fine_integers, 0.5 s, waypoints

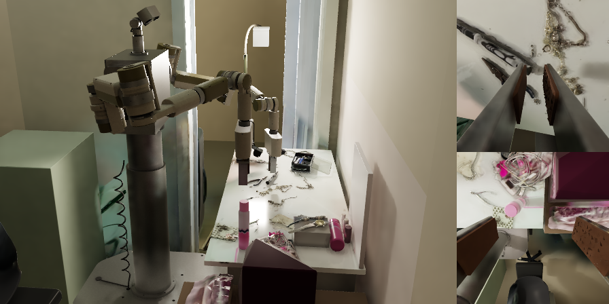R 423 -359 293, 1 0 -100, 0 -100 0, 83. L 505 235 78, 0 -1 -100, 26 -96 1, 17. Camera 523 -1775 890, -10 93 -34, 99 11 0
42259,-35871,29284,-31410,29,-112,8317,50459,23535,7835,31070,4154,54,1712

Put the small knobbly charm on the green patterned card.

42259,-35871,29284,-31410,29,-112,8378,51522,24602,4558,31027,4261,-6,1664
